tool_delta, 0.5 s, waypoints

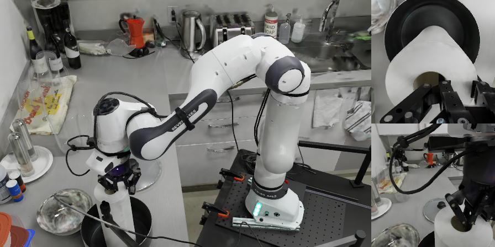R -198 901 740, 1 100 -1, 98 -1 21, 26. Camera 1165, 0 64 77, 100 0 0

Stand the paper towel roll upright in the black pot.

R501499503501502501474
